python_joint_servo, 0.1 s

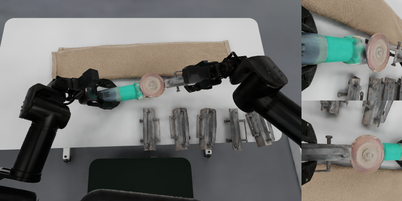R joints -47 -56 59 -108 5 26 58, 481 -175 94, 22 37 -90, 94 17 30, 34. L joints -13 23 -17 -94 -18 22 -72, 446 92 22, 15 -71 -69, -98 -20 0, 59. Camera 152 -2 858, 31 -5 -95, -1 -100 4
right.servo_j([-0.812, -0.977, 1.025, -1.889, 0.096, 0.459, 1.021])
right.gripper.move(0.034)
left.servo_j([-0.224, 0.393, -0.292, -1.640, -0.313, 0.386, -1.258])
left.gripper.move(0.059)

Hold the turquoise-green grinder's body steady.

right.servo_j([-0.812, -0.976, 1.025, -1.887, 0.096, 0.459, 1.021])
right.gripper.move(0.000)
left.gripper.move(0.018)
